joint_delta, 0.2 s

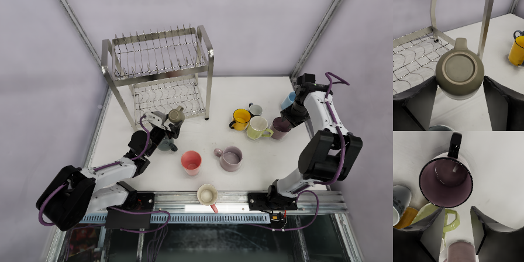R joints -13 94 80 -62 15 49, 316 -396 142, 19 -30 -93, -90 -44 -3, 37. L joints -32 68 16 55 -1 0, 311 116 191, 86 -51 6, -51 -86 0, 63. Camera -125 2 848, 50 2 -87, 0 -100 -2

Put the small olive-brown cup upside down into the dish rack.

R501503495483522506501 L500500500500500500459
